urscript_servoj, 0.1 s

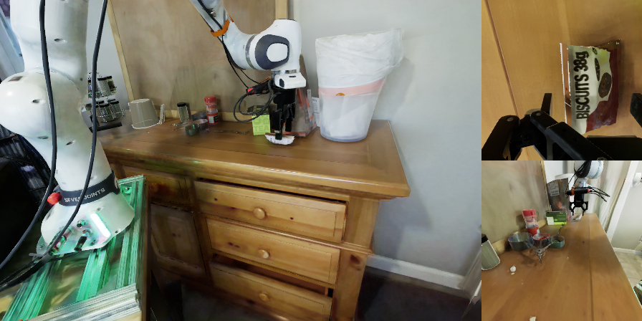R joints 0 23 10 -115 -6 136 65, 587 99 37, -2 0 -100, 78 62 -1, 80. Camera 215 -591 352, 25 85 -46, 94 -33 -9
servoj([0.0044, 0.3951, 0.1663, -2.0148, -0.0969, 2.3675, 1.1419])
rq_move(22)

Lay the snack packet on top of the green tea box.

servoj([0.0055, 0.4333, 0.1599, -2.0368, -0.1123, 2.4494, 1.1529])
